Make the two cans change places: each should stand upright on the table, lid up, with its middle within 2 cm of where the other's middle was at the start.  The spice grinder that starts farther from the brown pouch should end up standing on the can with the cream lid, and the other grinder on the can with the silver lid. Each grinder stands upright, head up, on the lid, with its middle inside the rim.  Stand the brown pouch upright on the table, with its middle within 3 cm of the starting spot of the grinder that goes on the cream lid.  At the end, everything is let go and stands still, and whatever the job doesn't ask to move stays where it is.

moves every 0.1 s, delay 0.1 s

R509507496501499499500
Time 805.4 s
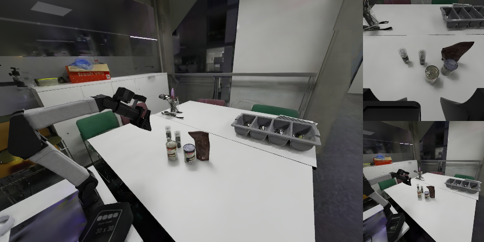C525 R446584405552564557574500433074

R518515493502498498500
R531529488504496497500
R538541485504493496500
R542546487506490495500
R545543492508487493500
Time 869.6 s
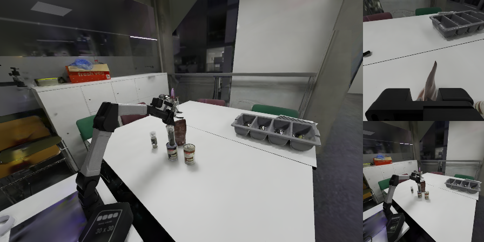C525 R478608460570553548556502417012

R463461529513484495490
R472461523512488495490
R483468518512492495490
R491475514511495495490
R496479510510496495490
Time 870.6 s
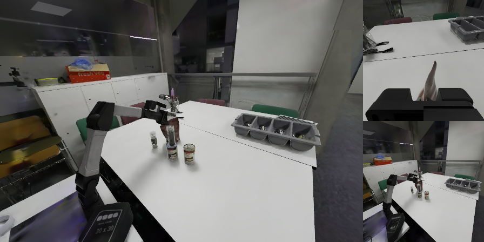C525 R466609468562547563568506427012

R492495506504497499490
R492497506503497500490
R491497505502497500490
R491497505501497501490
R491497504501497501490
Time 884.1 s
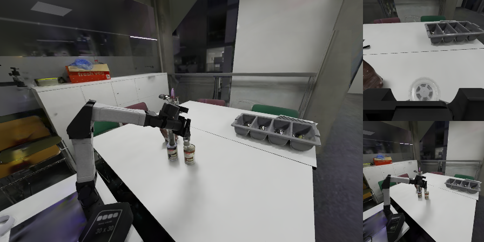C525 R503599407561548563572502430042

R506503509503499495490
R505505509503499495490
R503509508503499496490
R502510508503499497490
R502508508502499497490
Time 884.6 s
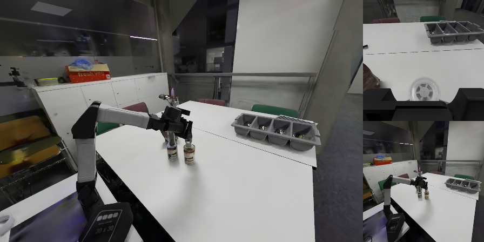C525 R505602408561547564572502430042

R502505508503499497490
R502503508503499497490
R501504507503499497490
R500503507502499497490
R499501507502499497490
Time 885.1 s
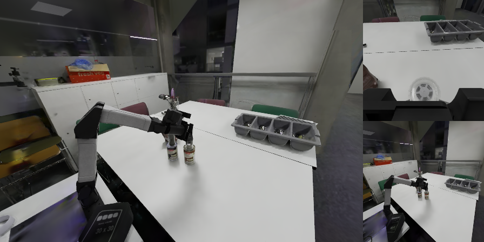C525 R506606409562546564572501430042

R499501506
R498501506
R498501506
R498501506
R498501505
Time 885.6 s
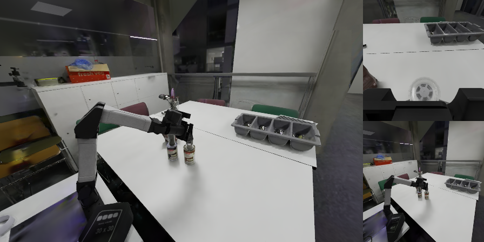C525 R506606409562545564572501430042

R498501503
hold
hold
hold
hold
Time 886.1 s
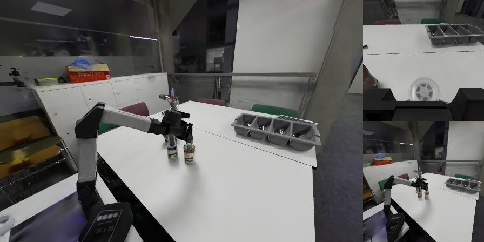C525 R506606410562543565572500431042

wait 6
R499501499500500501520
R499501499500500501520
R499501499500500501519
hold
hold
hold
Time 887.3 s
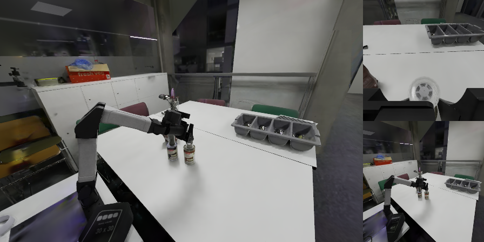C525 R506606410562543565572501431059

hold
hold
hold
R494496491500500500515
R489491482500501500515
R476481471500501500507
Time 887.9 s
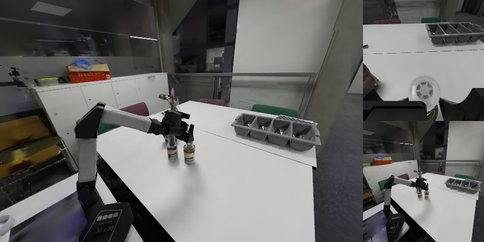C525 R504607410561545565572502431071

R469467462
R467458461501500496500
R468458465501499495500
R473470474500498497500
R477483480
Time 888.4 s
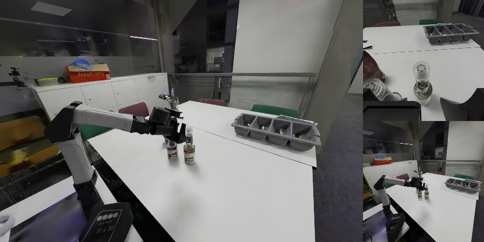C525 R493596396564543564570502429074

R485495489
R491501494
R495501497
R498499497
R499497498
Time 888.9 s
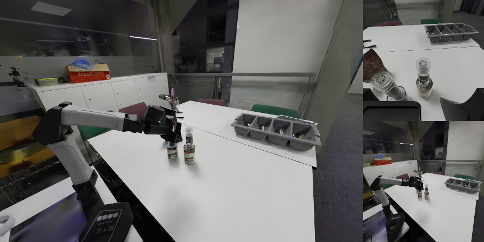C525 R488594393562545565572503430074

R500495498
R501495499
R501497500
hold
hold
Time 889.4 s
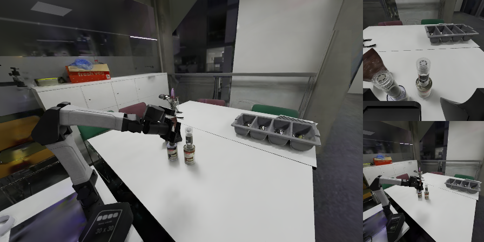C525 R488593392562544565572502431074

hold
hold
hold
hold
hold
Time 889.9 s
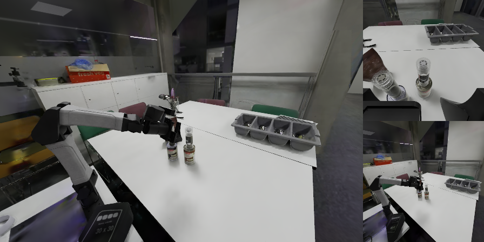C525 R488593392562544565572502431074

hold
hold
hold
hold
hold
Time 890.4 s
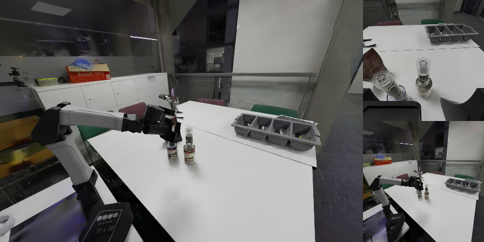C525 R488593392562544565572502431074

done
